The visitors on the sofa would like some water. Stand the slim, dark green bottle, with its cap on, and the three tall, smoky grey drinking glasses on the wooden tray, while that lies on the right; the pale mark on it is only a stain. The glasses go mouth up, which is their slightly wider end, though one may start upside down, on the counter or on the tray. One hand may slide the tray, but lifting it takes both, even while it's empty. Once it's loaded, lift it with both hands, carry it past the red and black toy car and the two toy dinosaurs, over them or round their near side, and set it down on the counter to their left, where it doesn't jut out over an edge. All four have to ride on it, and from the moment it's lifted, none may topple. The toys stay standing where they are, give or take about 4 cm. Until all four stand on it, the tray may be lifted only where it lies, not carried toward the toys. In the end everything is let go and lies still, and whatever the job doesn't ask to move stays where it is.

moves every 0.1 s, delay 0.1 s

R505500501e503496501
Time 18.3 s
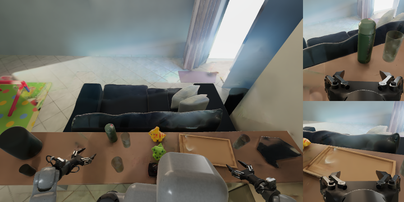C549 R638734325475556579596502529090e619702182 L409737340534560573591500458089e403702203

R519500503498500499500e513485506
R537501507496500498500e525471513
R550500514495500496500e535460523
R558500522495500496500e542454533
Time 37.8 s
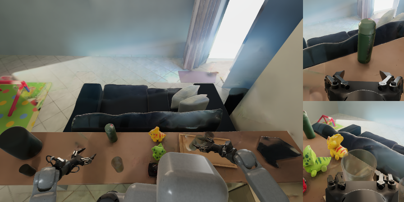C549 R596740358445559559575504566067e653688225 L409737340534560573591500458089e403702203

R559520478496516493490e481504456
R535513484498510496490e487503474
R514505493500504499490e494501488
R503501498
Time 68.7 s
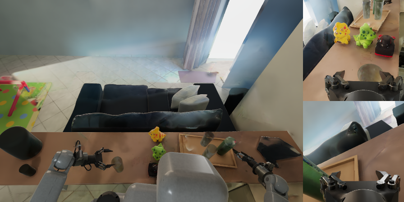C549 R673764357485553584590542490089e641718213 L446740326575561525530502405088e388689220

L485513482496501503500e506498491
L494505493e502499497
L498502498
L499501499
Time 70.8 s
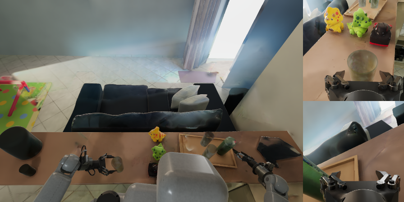C549 R673764357485553584590542490089e641718213 L452753325574564523530500405088e387686223

L513509502
L509506501
L507504500
L506504501
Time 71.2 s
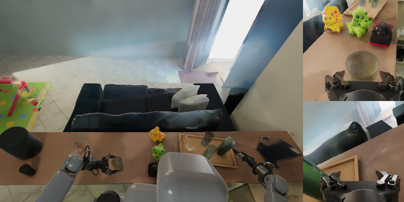C549 R673764357485553584590542490089e641718213 L455755325574564522530500404088e386686225

L505503500500501500460
L503501500500501500460
L501500500500500500460
L501499500500500500460
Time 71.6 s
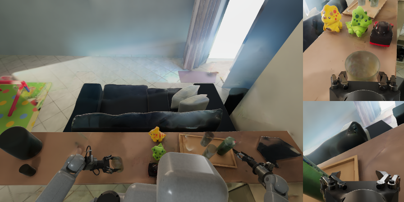C549 R673764357485553584590542490089e641718213 L456756326574564522529499404069e385686226

L501499500500500500460
L501499500500500500460
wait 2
L500493500
L500487500
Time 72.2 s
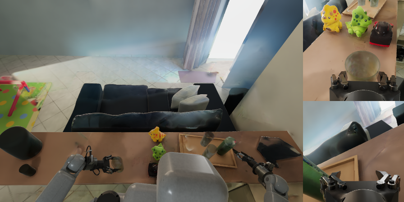C549 R673764357485553584590542490089e641718213 L456756325574564522529499404069e385686226

L500488501
L501488501
L501486501
L500484501
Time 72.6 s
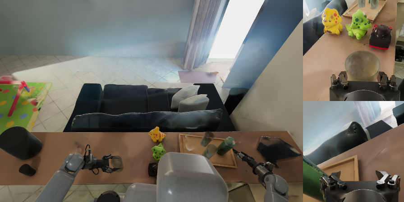C549 R673764357485553584590542490089e641718213 L456751325574564522529499404069e386686225

L500486501
L500486501
L501485501
L500484501
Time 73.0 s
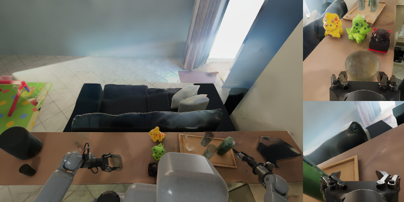C549 R673764357485553584590542490089e641718213 L456745325574564522529499404069e386687224

L500486501
L500486501
L500485501
L500484501
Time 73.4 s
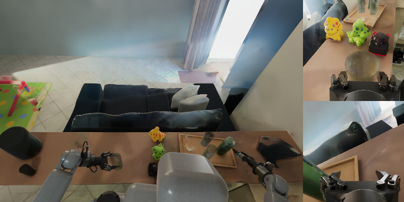C549 R673764357485553584590542490089e641718213 L456740325574564522529499404069e387687223

L500490501
L500495501
L500496500
L500497500
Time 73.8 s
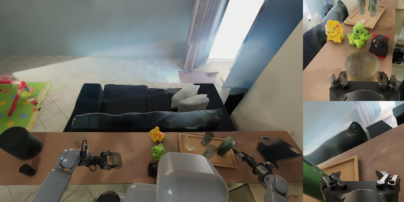C549 R673764357485553584590542490089e641718213 L456737326574564522529499404069e387688223

hold
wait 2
L502498503e499501502
L506496509502500498490e496501507
L512493518503501497490e492500516
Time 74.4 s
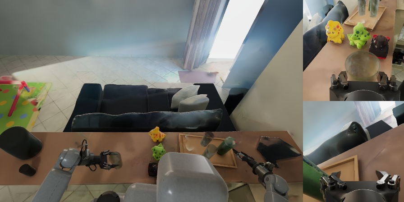C549 R673764357485553584590542490089e641718213 L457736326574563522529500404069e386688224

L517490526504501496490e488500525
L522486533505500495490e487500532
L528483539505500493490e486499539
L534481543505500492490e485498548
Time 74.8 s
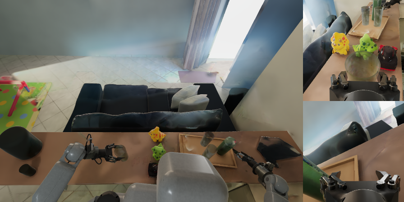C549 R673764357485553584590542490089e641718213 L466731338578556526529504404069e382688236

L539479546505499492490e487498555
L545477547504499492490e490497561
L551477547502499492490e494495567
L556478546501499492490e500494571
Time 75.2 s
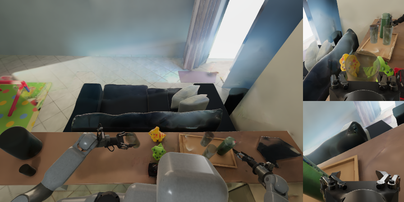C549 R673764357485553584590542490089e641718213 L484721357584544530531505405069e378687259

L560481544500498492490e506493573
L564484541499497493490e513491574
L568487536498497495490e521489575
L570490530497497497490e528488574
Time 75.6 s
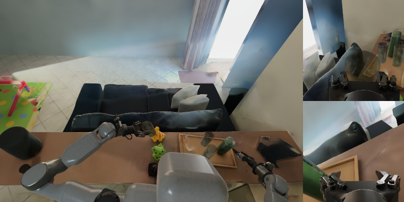C549 R673764357485553584590542490089e641718213 L511714374587535534536500407069e383683289

L571496524496497499490e536487571
L572502518495497500490e542486567
L571508511495497502490e548486562
L568512505495496504490e552486555
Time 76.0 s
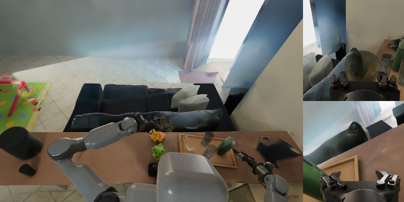C549 R673764357485553584590542490089e641718213 L545714382586537536541492409069e402677320

L565516498495496506490e556486549
L560519492496497507490e557486542
L554521488497497508490e557487535
L548522485498497509490e556488528
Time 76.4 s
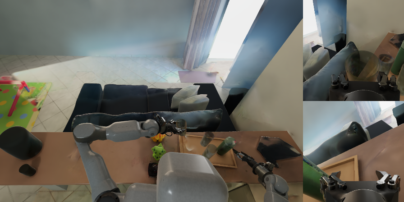C549 R673764357485553584590542490089e641718213 L568721379580547537547490412069e422673337

L542521482499498509490e554489522
L534521482499498509490e549491516
L528519483500498509490e544492512
L522516484500499508490e538493508
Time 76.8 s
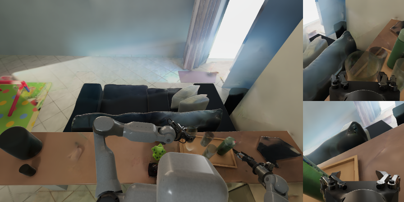C549 R673764357485553584590542490089e641718213 L585731370570559539552495414069e445668346

L517512487500499506490e530495505
L511508493501499504490e522496503
L507504497501499502490e513498502
L502501501e506499501
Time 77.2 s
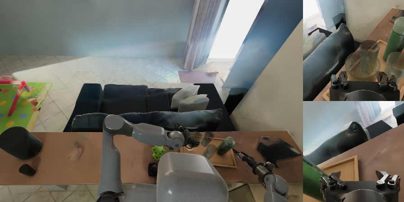C549 R673764357485553584590542490089e641718213 L590736365566564540552499415069e455667347

L501499502
L501499502
L501498502
L501498502
L501499502
hold
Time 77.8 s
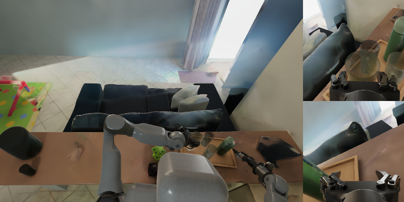C549 R673764357485553584590542490089e641718213 L590735365566564540553499415069e456667347

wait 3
L500505500
L500511500
L500516499
L500516499
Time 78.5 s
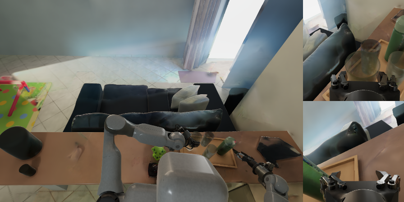C549 R673764357485553584590542490089e641718213 L590739365566563541553500415069e456668348

L500516499
L500514499
L500514498e499518502
L500515499e499521502
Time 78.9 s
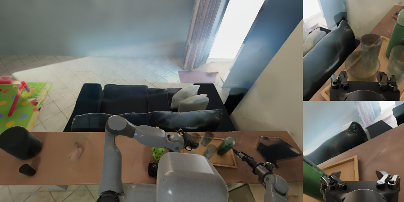C549 R673764357485553584590542490089e641718213 L590743365566563541553500415069e457671348

L499517499
L499513500
L499512499
L500513499
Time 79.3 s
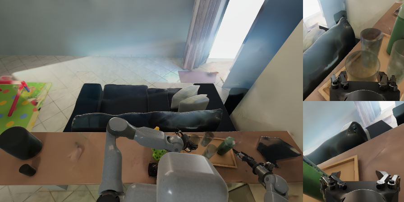C549 R673764357485553584590542490089e641718213 L590749366566563541553500415069e457677349

L500512498e499517501
L500509498e498517501
L500504499499500500521
L499501501500500501521
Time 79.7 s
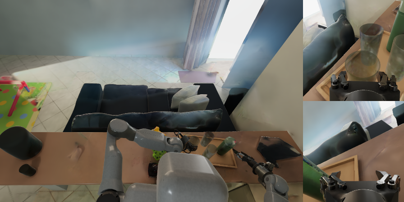C549 R673764357485553584590542490089e641718213 L590753365566564540553499415070e457681349

L499500500500500500518
L499501499500500500505
L499501499
L499502498
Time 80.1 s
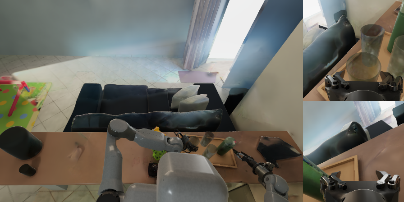C549 R673764357485553584590542490089e641718213 L590752366566563541553500415088e457682349

L499502498
L500502498
hold
L498496498
L496490497
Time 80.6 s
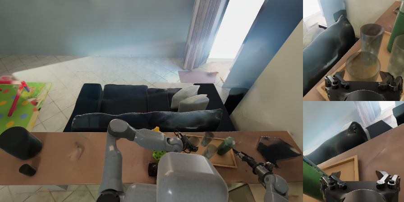C549 R673764357485553584590542490089e641718213 L590752365566564541553499415088e456681349

L496485498
L496485498
L496485497
L496487497
